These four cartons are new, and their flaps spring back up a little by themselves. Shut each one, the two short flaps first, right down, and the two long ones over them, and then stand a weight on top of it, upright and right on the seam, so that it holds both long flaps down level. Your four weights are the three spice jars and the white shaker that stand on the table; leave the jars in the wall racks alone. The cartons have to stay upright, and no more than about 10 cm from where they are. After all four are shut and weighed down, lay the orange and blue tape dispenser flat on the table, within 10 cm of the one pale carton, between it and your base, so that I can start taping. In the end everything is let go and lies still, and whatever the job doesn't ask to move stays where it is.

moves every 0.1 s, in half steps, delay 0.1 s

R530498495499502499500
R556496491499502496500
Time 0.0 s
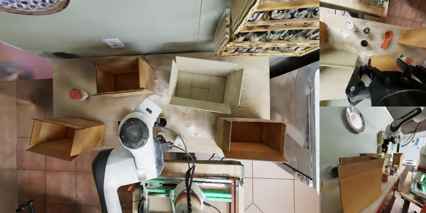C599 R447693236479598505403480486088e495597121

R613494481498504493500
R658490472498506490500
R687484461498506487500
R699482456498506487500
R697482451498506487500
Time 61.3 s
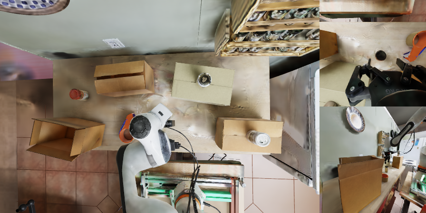C599 R463729230503600498400503495088e492596138

R501496499504502507500
R504496496504502504500
R501496496
R499498496
hold
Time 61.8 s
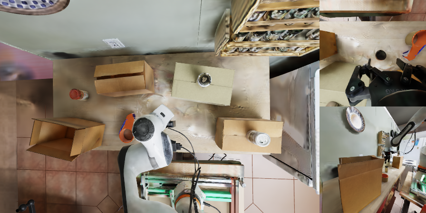C599 R463729230500600500400500496088e492596136

hold
hold
hold
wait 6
R500532503
R499562504
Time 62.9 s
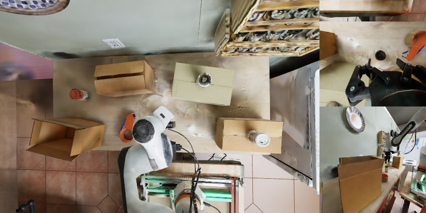C599 R463729229500600501400500495088e492596137

R496600507
R496624510
R496608510
R497582511
R499548510499500499460
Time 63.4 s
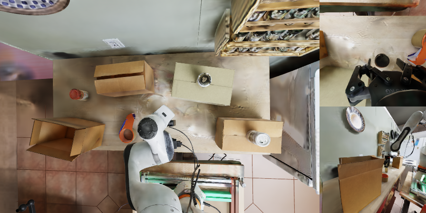C599 R462744230499600500400499496088e489598149

R499522513500500497460
R500506514501500499460
R502500513503500497460
R503498511501500499460
R503500508500500497460
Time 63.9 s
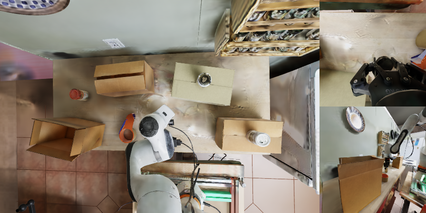C599 R462749230498600500400498495053e488599155

R503478508500500497460
R503458508500500497460
R499404510500500497460
R497354511
R486312520
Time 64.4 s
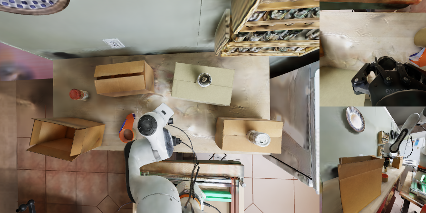C599 R461744232499600500400499495049e488598152

R476290527
R461294537
R448308548
R443346550
R441378552
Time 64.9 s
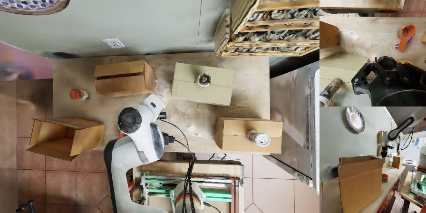C599 R456709241500600502400500494049e492596136

R432392565
R419390581494502500490
R401394605494502500490
R389398624493502499490
R395428623493500499490
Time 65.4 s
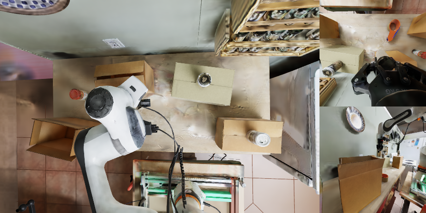C599 R444687254499600504400499495049e489597143

R402454619491500497490
R406478618491500497490
R404490619493502496490
R417500600494502497490
R431510580
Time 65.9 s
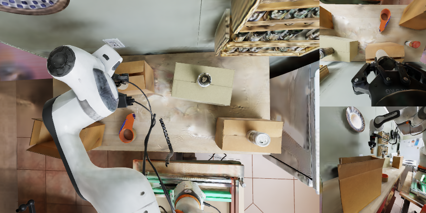C599 R427680274499600502400499495049e482603165

R456508549
R475500526
R486490509
R492484500
R493484496
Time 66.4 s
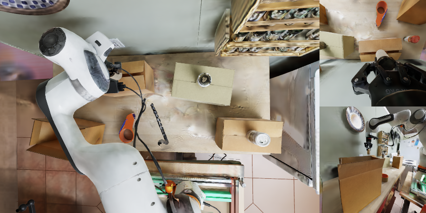C599 R421683283499600501400499496049e477610176

R493490496
R496498499
R499504499
R501506501
hold
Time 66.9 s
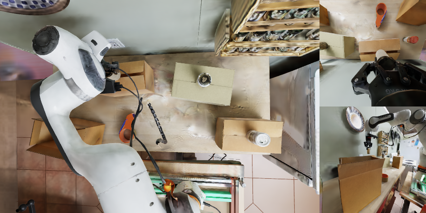C599 R420681282500600500400500496049e477610177

hold
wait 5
R503520500
R503542500
R503562500
R503578500
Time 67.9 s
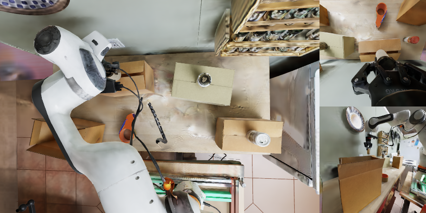C599 R420683282500600499400500496049e477611178

R503572500
R504558499
R504536499
R504520499
R504512499
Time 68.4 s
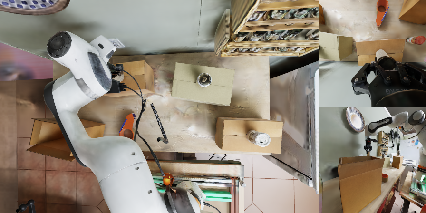C599 R419693282500600499400500496049e476612179

R504508499
R504508499
R506508497
R507504496
R506500494
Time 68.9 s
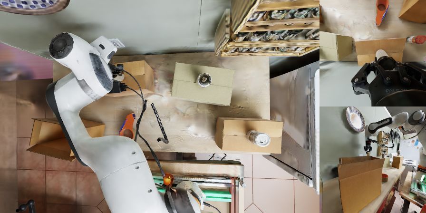C599 R419694283499600500400499496049e476612179

R506500494
R504500496
hold
hold
hold
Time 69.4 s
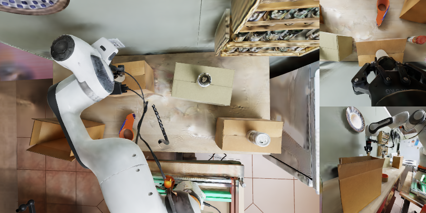C599 R420694282500600500400500496049e477611178

hold
R499498501500500500539
R499498501500500500539
R499498501500500500539
R499496501500500500531
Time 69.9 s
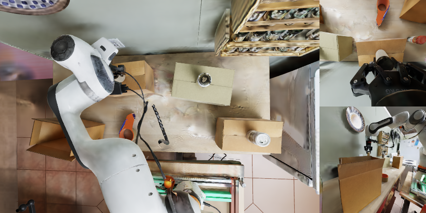C599 R420694282500600500400500496062e477611177

R499470501500500500522
R499444501500500500513
R488430486
R477426469
R444444426497506500500
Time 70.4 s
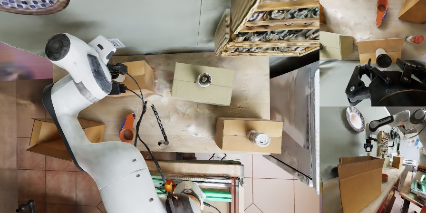C599 R420688282499600502400499496088e477609175

R415464390497510500500
R393484358496512499500
R390498338494512500500
R395504332494512500500
R401504335496514501500
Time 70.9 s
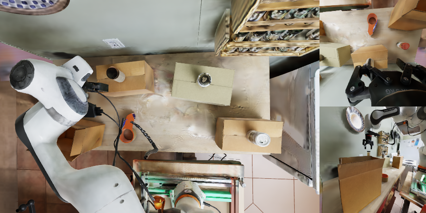C599 R403681262500600501400500502088e476605167

R401504340497514503500
R398506343499514504500
R397508345499516504500
R397510345499518504500
R403516356497516503500
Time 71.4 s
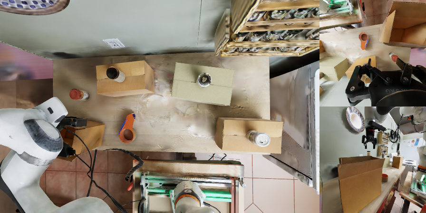C599 R383682232501600501401501510088e474602156

R409522367497512503500
R433528405497508503500
R454534439497506503500
R476526474
R487518493
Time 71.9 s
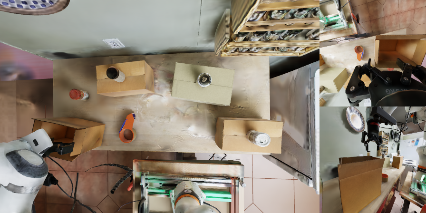C599 R370686211501600501401501516088e472601152

R489510500
R489506500
R489506500
R489506500
R489504500
R492504500
